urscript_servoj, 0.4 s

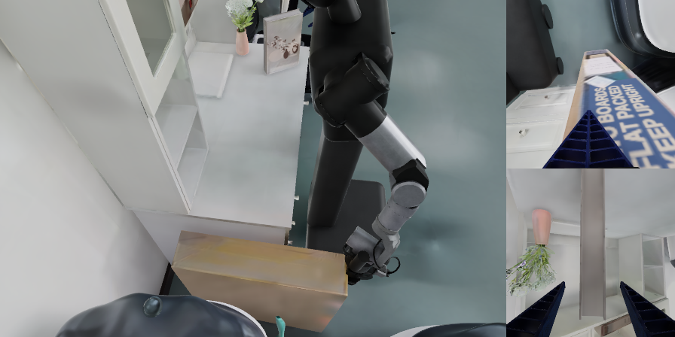R joints 31 -54 -42 -40 -138 103 -25, 116 -555 212, 78 46 -42, -50 87 0, 75. L joints 39 23 0 -64 69 23 -26, -124 401 -201, 3 0 -100, 9 100 1, 0. Camera 105 837 1069, 12 -56 -82, -99 -15 -4
servoj([0.5325, -0.9500, -0.7275, -0.6922, -2.4097, 1.7893, -0.4314]) # right
rq_move(70) # right
servoj([0.6890, 0.3967, -0.0086, -1.1204, 1.1974, 0.3992, -0.4543]) # left
rq_move(255) # left

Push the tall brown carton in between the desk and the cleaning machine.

rq_move(68) # right
servoj([0.6658, 0.3848, 0.0051, -1.1805, 1.0892, 0.4202, -0.5559]) # left
